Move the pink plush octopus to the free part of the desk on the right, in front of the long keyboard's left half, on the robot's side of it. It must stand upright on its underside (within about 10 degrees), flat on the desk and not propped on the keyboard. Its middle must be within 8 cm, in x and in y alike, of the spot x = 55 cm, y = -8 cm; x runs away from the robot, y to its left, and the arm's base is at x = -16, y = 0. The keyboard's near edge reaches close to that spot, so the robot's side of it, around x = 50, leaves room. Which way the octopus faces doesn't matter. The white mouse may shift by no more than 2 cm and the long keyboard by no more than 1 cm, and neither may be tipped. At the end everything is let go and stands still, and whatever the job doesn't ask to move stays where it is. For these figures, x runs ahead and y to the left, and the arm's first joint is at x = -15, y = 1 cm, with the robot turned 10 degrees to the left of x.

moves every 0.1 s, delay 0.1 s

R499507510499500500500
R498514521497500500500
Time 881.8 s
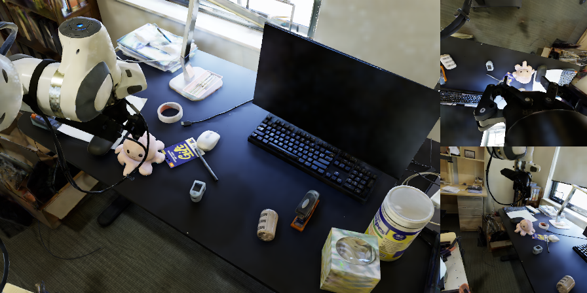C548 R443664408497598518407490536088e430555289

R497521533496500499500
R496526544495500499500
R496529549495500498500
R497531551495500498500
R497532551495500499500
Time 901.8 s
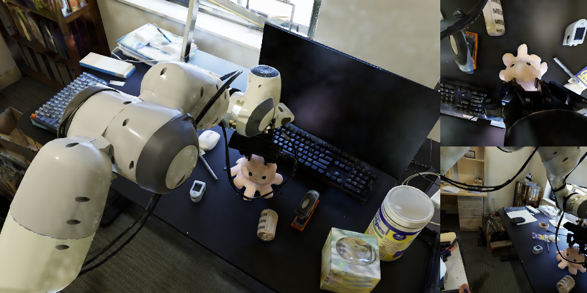C548 R534717426503600496407504537047e472595341

R498504503503499503490
R498507503503499503490
R497507503503499503490
R497506503503499503490
R497505502503499503490
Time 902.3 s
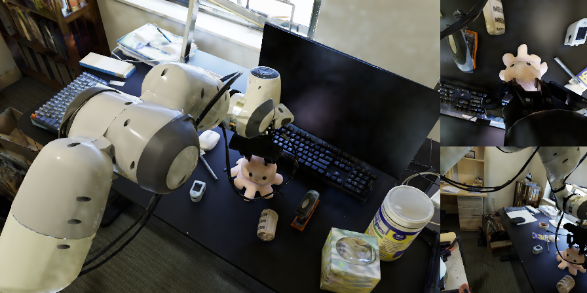C548 R535717426503600496407504536047e473595341

R497505502503499504490
R497505502502500504490
R497505502502500503490
R497505502502499503490
R497505503502499503490
R497505503502499503540
R497505503502499503540
R497505503502499503540
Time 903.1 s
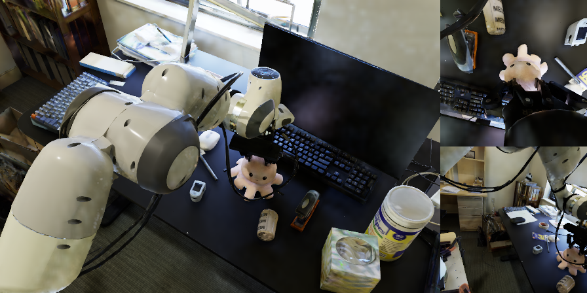C548 R535718426503600497407504536058e473596342

R497503503502499503534
R497499502502499503525
R498496502502500502516
R499495500501500502507
R499495499
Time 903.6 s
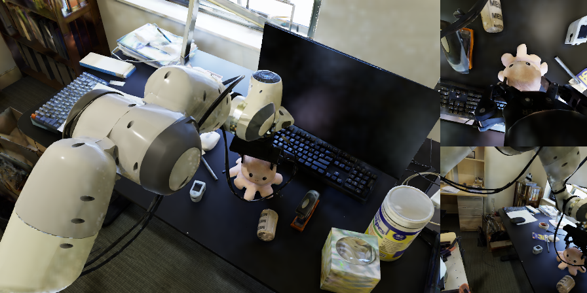C548 R534720427501600498407501536088e473597342

R498496498
R497497498
R496498498
R496498497
R497498497
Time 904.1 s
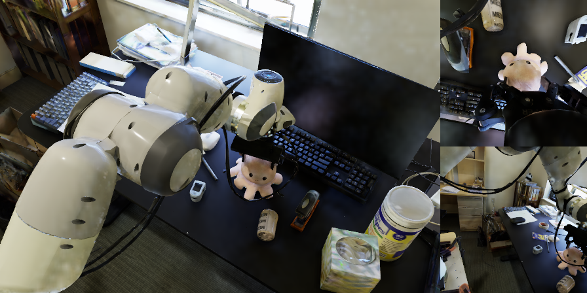C548 R534719428500600499407500536088e474597342

R498498496
R498483496
R498469497
R499448498
R499432498
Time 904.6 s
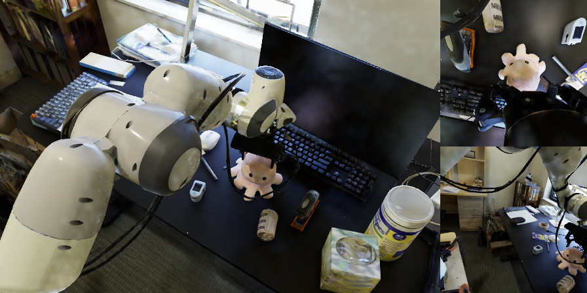C548 R534713427500600498407500536088e472594340

R498429498
R498433498
R498457498
R499480498
R500498499
